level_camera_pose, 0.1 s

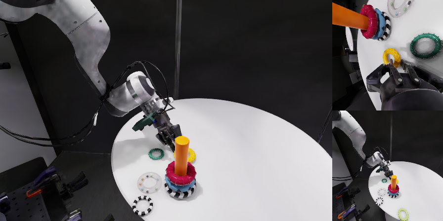R 43 479 555, 50 75 -42, -59 66 47, 35. Camera 503, 0 48 88, 100 0 0
R511620389550575458441566547035

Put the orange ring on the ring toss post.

R510620389550576458441565548031
